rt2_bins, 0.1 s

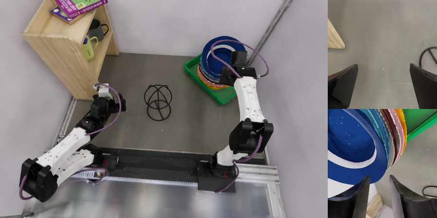R 426 -309 241, 57 -17 -80, -79 17 -59, 32. L 289 236 152, 92 -3 -40, 3 -99 16, 86. Camera -164 -47 958, 47 3 -88, 7 -100 0

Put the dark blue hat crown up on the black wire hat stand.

0 129 118 130 123 124 144 153 128 128 128 128 128 128 0
